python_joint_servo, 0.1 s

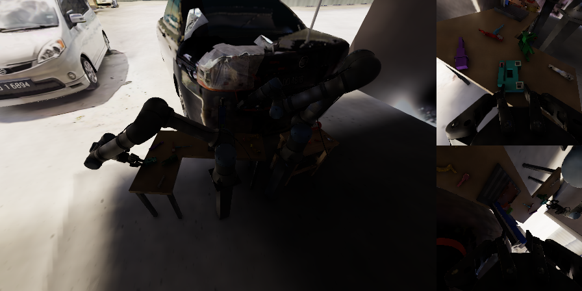R joints -43 -72 -146 -6 99 -146, 364 6 812, 36 62 -70, -38 78 49, 50. L joints -19 -149 -62 -104 81 153, 356 745 530, -9 -71 -70, -97 -9 21, 46. Camera -509 482 1448, 66 -24 -71, -35 -94 0
right.servo_j([-0.748, -1.262, -2.557, -0.105, 1.724, -2.552])
right.gripper.move(0.050)
left.servo_j([-0.335, -2.595, -1.088, -1.818, 1.420, 2.674])
left.gripper.move(0.046)

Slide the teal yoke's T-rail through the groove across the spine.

left.servo_j([-0.335, -2.564, -1.084, -1.855, 1.420, 2.674])
left.gripper.move(0.006)
